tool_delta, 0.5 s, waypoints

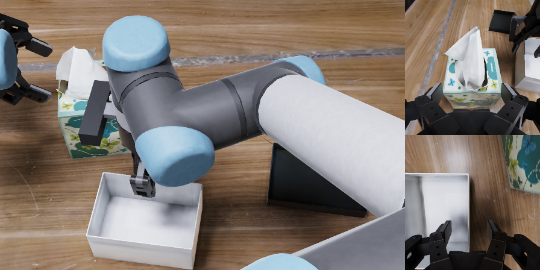R -78 786 463, -1 100 0, 13 0 99, 53. L -244 712 598, 73 68 9, 13 0 -99, 85. Camera 879, 0 83 56, 100 0 0

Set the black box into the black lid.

R500499514500500500455 L500500500500500500500
